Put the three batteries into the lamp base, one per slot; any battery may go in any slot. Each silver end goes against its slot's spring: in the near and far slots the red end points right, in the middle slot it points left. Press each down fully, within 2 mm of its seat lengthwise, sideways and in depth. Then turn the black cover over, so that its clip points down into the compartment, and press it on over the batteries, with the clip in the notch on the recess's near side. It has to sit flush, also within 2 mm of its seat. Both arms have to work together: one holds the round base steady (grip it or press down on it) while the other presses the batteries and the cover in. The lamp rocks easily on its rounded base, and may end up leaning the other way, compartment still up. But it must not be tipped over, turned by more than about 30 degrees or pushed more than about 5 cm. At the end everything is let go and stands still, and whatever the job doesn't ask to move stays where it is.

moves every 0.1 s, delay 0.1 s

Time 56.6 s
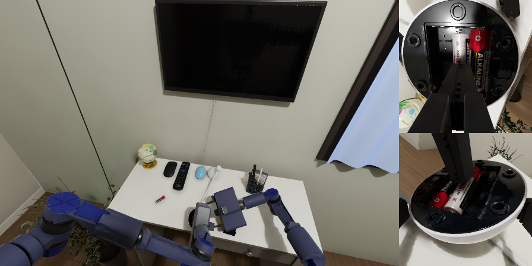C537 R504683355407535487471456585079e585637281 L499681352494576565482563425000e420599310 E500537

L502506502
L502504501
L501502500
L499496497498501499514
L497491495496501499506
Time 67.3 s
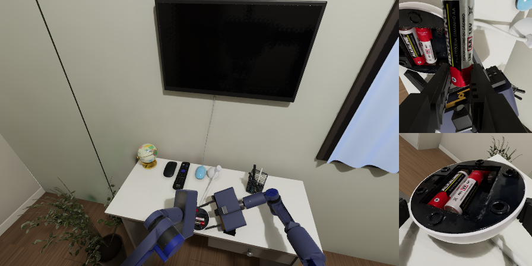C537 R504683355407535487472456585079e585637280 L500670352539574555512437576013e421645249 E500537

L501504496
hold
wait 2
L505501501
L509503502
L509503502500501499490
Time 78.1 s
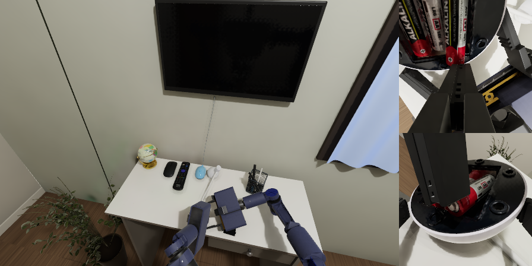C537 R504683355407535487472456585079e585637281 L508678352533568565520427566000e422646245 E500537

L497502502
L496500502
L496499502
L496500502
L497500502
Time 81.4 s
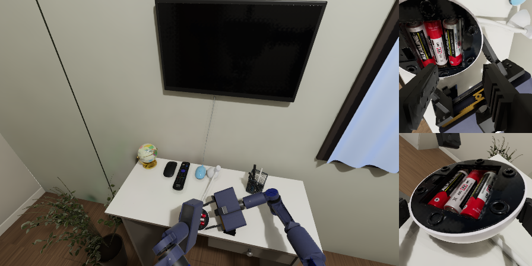C537 R504683355407535487471456585079e585637280 L501673351532569565520428566032e418647243 E500537

L494494507496504491505
L492494509496504490500
L495496506497502495500
R506498501 L496497504497502496506
R511496501 L496497504497503494506
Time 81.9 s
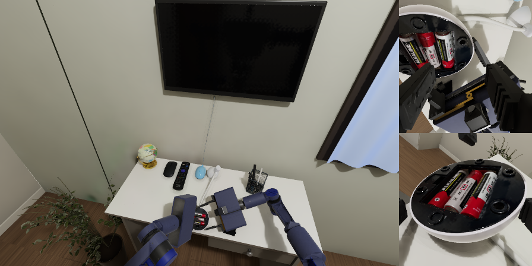C537 R504683354407535487471456585082e585638280 L499671353544568559516430569039e413647246 E500537

R513495501 L494497505497502494500
R513495502 L494496505497503494500
R511496502 L496496505497503494500
R509497501499502498500 L494497506496503492506
R509497500499504496500 L491496507495505490506
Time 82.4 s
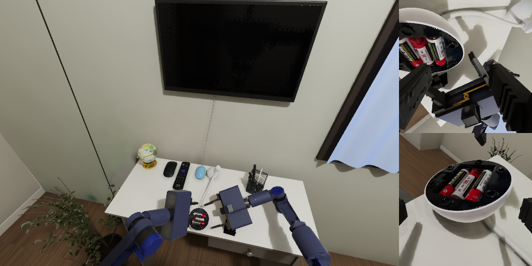C537 R509680355407535487471456585082e588638280 L497669355556565552511432573044e407647250 E500537

R509498499499503496500 L490496507495504491500
R507499499499505494500 L491495508495504491506
R506499499498508491500 L492494508495505490505
R506499498498507491500 L492494508495504490500
R506499498499507491500 L491494507495504490506
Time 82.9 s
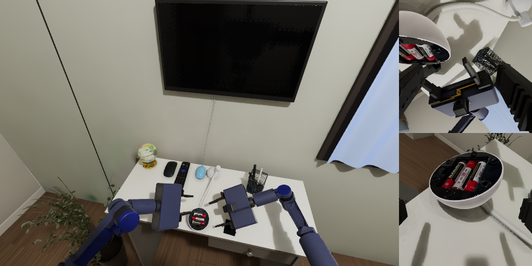C537 R514678355411546495476462589082e591642272 L492665359572557540506437578053e398646257 E500537

R506498498499508491500 L491494507495505490506
R505498498499507491500 L491494508495504491500
R505498498498508491500 L491494508495504490506
R506498499498508491500 L491494508494505489506
R505499498499507491500 L492494507494504490500
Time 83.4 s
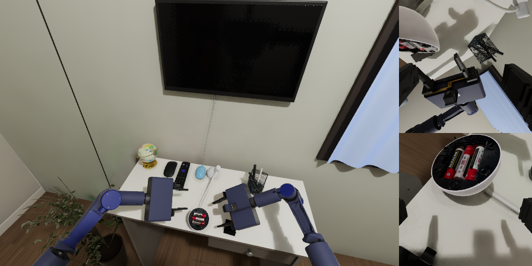C537 R517677355421561507484469594082e592645265 L488662363585545528502444583064e392644263 E500537

R504499498499508491500 L493492507495504490505
R504500497498509490500 L493491508494505489505
R504500497498507492500 L494492507495504491500
R503499499498505493500 L494493506496504491506
R504500500496506493500 L494494506495504491506
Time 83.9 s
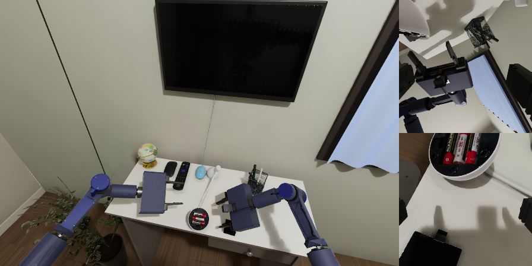C537 R520677354434573515493474596082e591646262 L483658366594530517499452587071e391641270 E500537

R503499500496506494500 L494494507495504492500
R502499500497505495500 L495495505497503494500
R502501500497504496500 L495495505497502494506
R502502499497504496500 L495496504497503494506
R502501499497504496500 L496496504497503495500
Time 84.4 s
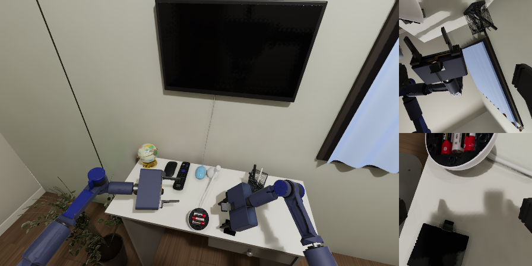C537 R521677354443581516501481598082e589646263 L480656369598518509499458591079e392638277 E500537

R502501499497504496500 L496496505497502495500
R501501499498504496500 L496497504498502495500
R500501499498503497500 L497497503498502496500
R501502499497504497500 L499498502
R502503498496505495500
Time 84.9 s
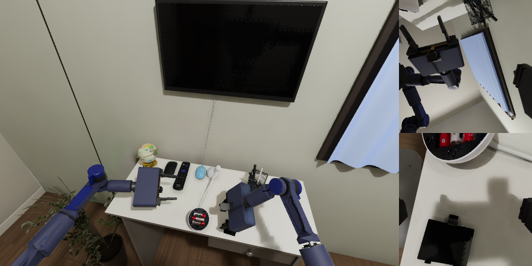C537 R522678353450585516507485599082e586645264 L478655371599510505499462592080e393635282 E500537

R502504498496505495500
R501503499496505496500
R501502499497503497500
R501502499497504496500
R502503498496506495500
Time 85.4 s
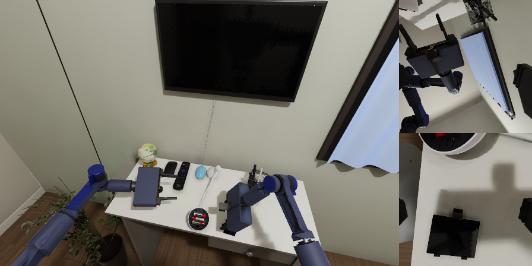C537 R523679353459590515515491598082e583644266 L478654371599510505499462592080e393635282 E500537

R501503498496506495500
R501503499496505495500
R501503499496505495500
R502503498496506494500
R502503498496506494500
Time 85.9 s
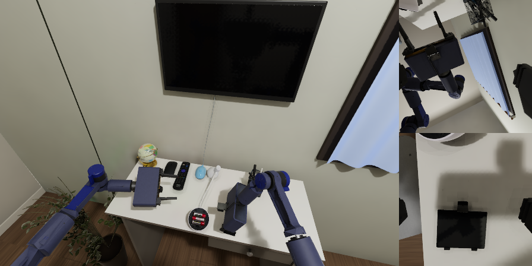C537 R524681352470595511525497597082e579642268 L478654371599510505499462592080e393635282 E500537

R501502499496505495500
R500501499498503498500
hold
hold
hold
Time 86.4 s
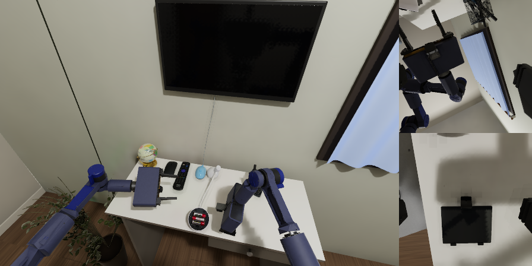C537 R525682351475597509531499595082e577641270 L478654371599510505499462592080e393635282 E500537

hold
R502506500500499500460
R503512501500499500460
R503513501499499500472
R503514500499499500488
R502509500500500500494
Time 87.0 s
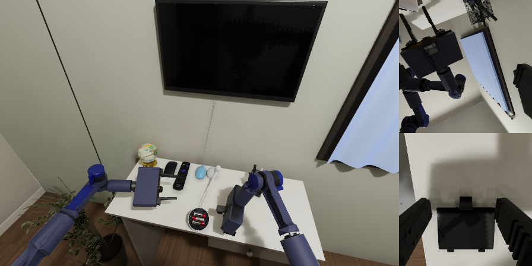C537 R525686351475597508530500596044e577641269 L478654371599510505499462592080e393635282 E500537

R501508499500500500489
R501509500500500500490
R501509500500500500495
R500508500
R500505500
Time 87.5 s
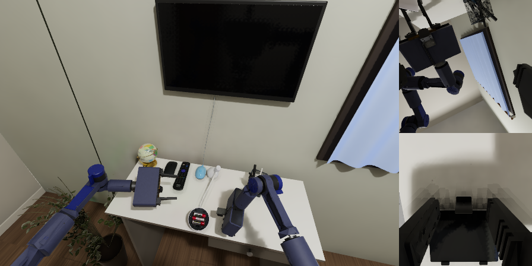C537 R526691351475597508530499595033e578642268 L478654371599510505499462592080e393635282 E500537

hold
R500500499500500500467
R500500500500500500467
R500500500500500500481
R500500499500500500490
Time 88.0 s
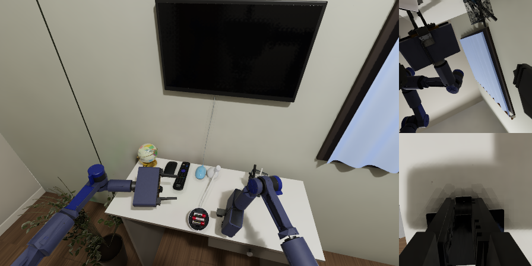C537 R525691351475596508530500596011e578642268 L478654371599510505499462592080e393635282 E500537

R500500500500500500490
R500501500500500500490
R499494500502498505490
R499488501504496510490
R501489501504496510490
R500488500504496510490
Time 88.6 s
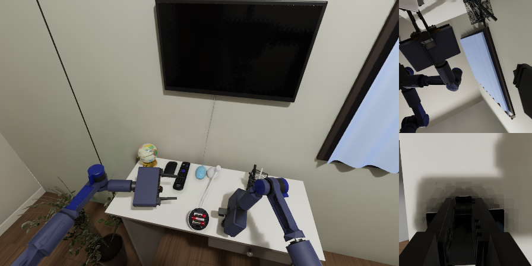C537 R525689351466594510526499597011e581643266 L478654371599510505499462592080e393635282 E500537

R499487500505496512490
R500490500504497510490
R501490499504496510490
R500487499505495512490
R500490500503497509490
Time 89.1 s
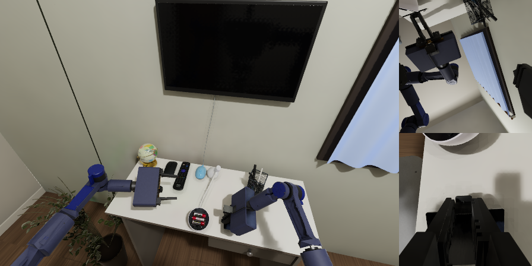C537 R525682351446583514518495598011e586646261 L478654371599510505499462592080e393635282 E500537

R499490500504497510490
R499487499505495513490
R501491499503497509490
R501491500503497509490
R499488500505495512490
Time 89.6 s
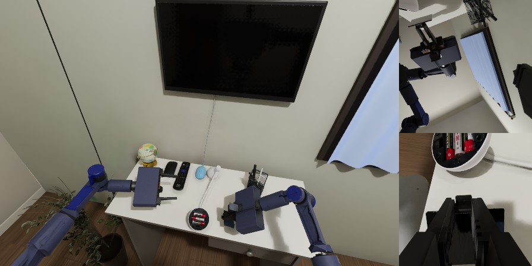C537 R525675351430570515512490599011e589648257 L478654371599510505499462592080e393635282 E500537

R500490500504497510490
R500489499503497510490
R500487499504495512490
R500490499503497510490
R500496500501499504490
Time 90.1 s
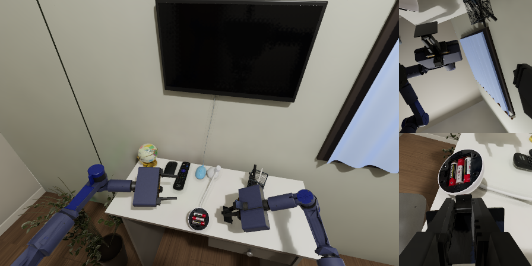C537 R524669351416552514507484598011e590648256 L478654371599510505499462592080e393635282 E500537

hold
hold
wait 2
R498500501500499501490e498500501
R493498507501498504490e494497508
R486496514503496508490e489494516
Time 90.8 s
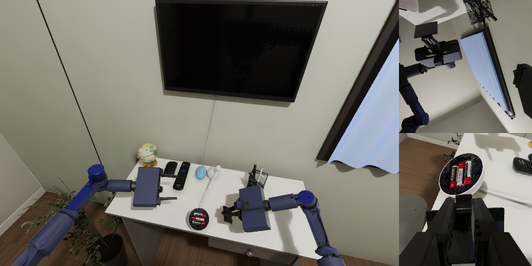C537 R524669352414550513505483598011e589648258 L478654371599510505499462592080e393635282 E500537

R478493519504494511490e483491524
R471488521504493514490e480487530
R466482522505493517490e477484533
R462477520506493518490e476481533
R459472517507494519490e476478533
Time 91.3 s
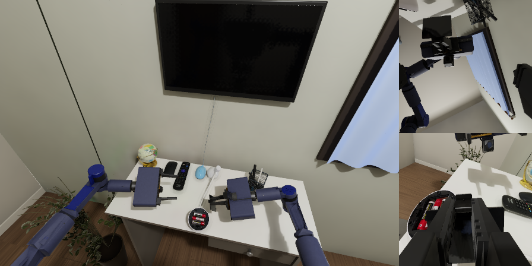C537 R509663362403526505498475597011e580641271 L478654371599510505499462592080e393635282 E500537

R459470514507495519490e476477530
R462470510506495517490e479477527
R466472506505496514490e483480523
R474478504504498511490e487485515
R485487502502499507490e492491508
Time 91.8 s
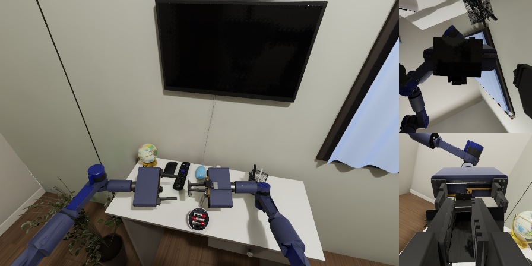C537 R489648367400495497499463593011e569631285 L478654371599510505499462592080e393635282 E500537

R495495500e497497502
hold
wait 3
L504500499501500500495
L507500499502500500495
L507501499
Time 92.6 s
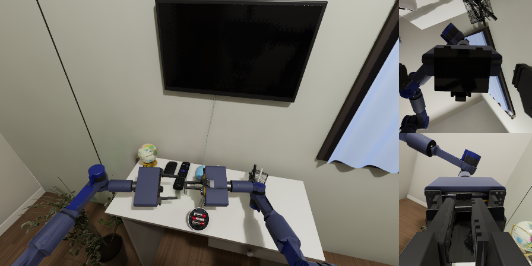C537 R487646367401491496500462592011e567629287 L479654371599510505499461592078e394635282 E500537

L507501499
L506500499501500500500
L506500499502500500500
L505501499
L503500500
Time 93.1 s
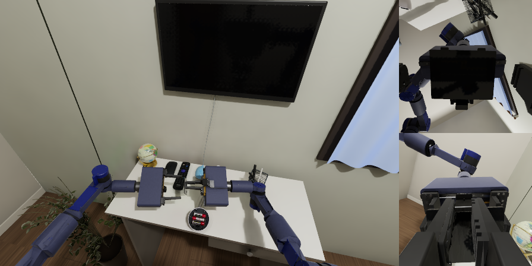C537 R487646367401491496500462592011e567629287 L483654371599510505499459591077e396635282 E500537

L503500500
L504500500
L504500500
L504500500
L504500499501500500500
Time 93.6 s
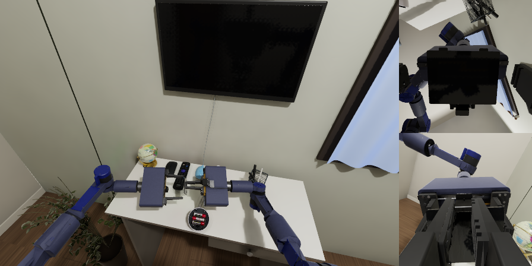C537 R487646367401491496500462592011e567629287 L484654370599509505499459591077e397635282 E500537

L503500499
L503499500
L504500500
L504500500
L504500500
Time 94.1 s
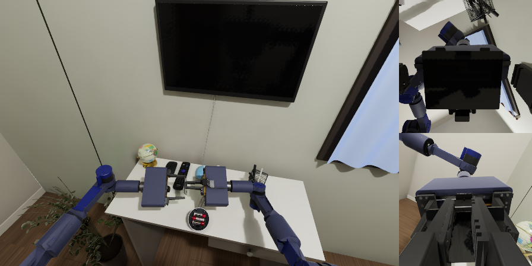C537 R487646367401491496500462592011e567629287 L486654370599509505499458591077e398635282 E500537

L504500499
L502500500
hold
L500500500500500500475
L500500499500500500475
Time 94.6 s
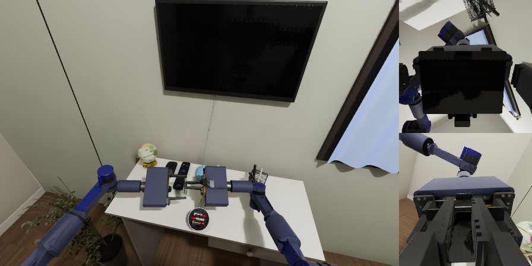C537 R487646367401491496500462592011e567629287 L487654370599509505499458591070e398635282 E500537

L500500500500500500488
L500500500500500500493
L500500500500500500493
L500501500500500500493
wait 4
R500500500500500500516
R500500500500500500516
R500500500500500500509
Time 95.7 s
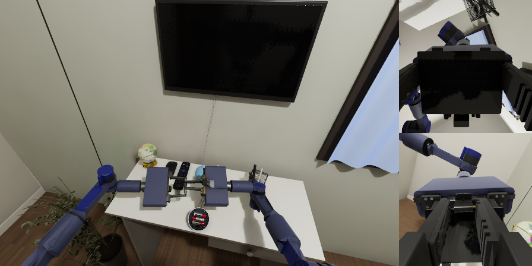C537 R487646367401491496500462592021e567629287 L488654370599509505499458591059e398635282 E500537

hold
hold
hold
R505500500500500500524
R509499500500500500524
R509499499500500500511
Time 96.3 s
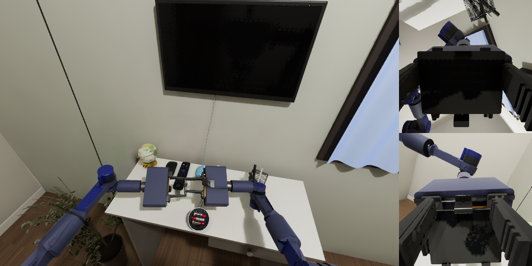C537 R487646367401490496500462592044e567629287 L488654370599509505499458591059e398635282 E500537

R508500499
R508500500
R508500500
R506500499
R507496499500500500533
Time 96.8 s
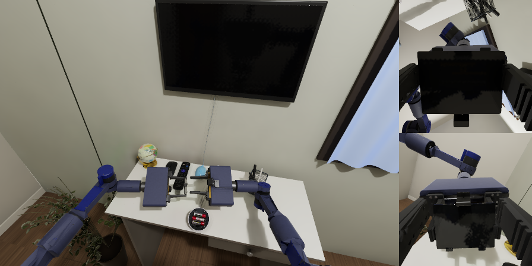C537 R492645367401490496500462592049e569630286 L488654370599509505499458591059e398635282 E500537

R509491500500500500533
R509490500500500500519
R508491499
R504496499
R501499500
